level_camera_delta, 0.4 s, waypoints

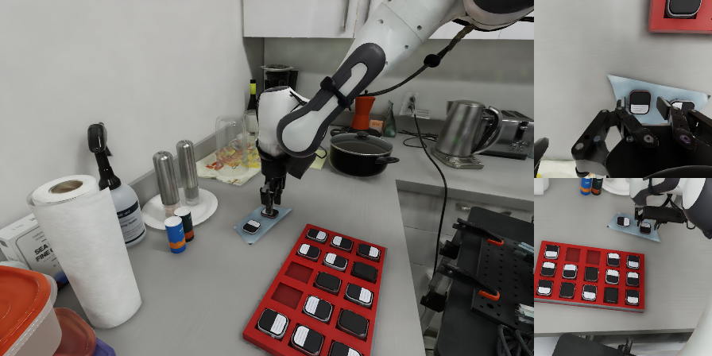R 26 447 645, 1 100 -2, -43 -1 -90, 56. Camera 483, 1 48 88, 100 -2 0

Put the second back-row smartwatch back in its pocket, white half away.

R490518503502502501499
